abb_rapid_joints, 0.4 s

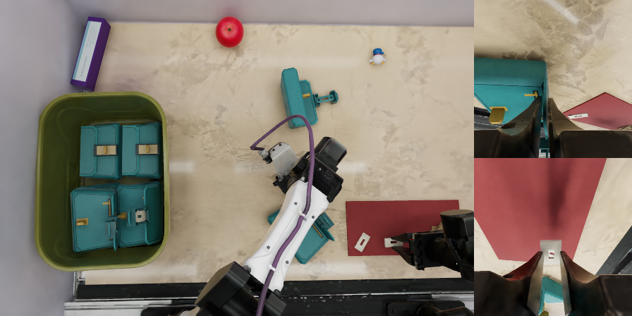R joints 9 71 37 -51 -2 96, 186 -234 55, 6 4 -100, -100 -5 -7, 22. L joints -39 127 104 -68 5 -76, 291 5 61, -8 -6 -100, 60 -80 0, 3. Camera 307 199 870, 12 -4 -99, -1 -100 4
T_ROB_R: MoveAbsJ [9.4,71.1,37.2,-51.4,-1.6,96.5], vmax, fine, tool0;
T_ROB_R: g_MoveTo 21.7;
T_ROB_L: MoveAbsJ [-39.1,127.2,104.1,-67.8,5.3,-75.8], vmax, fine, tool0;
T_ROB_L: g_MoveTo 2.9;

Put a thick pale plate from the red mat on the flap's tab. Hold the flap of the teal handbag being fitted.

T_ROB_R: MoveAbsJ [14.7,64.9,36.3,-46.9,-6.1,82.2], vmax, fine, tool0;
T_ROB_R: g_MoveTo 0.0;
T_ROB_L: MoveAbsJ [-34.0,119.6,93.8,-65.1,5.8,-47.9], vmax, fine, tool0;
T_ROB_L: g_MoveTo 0.0;
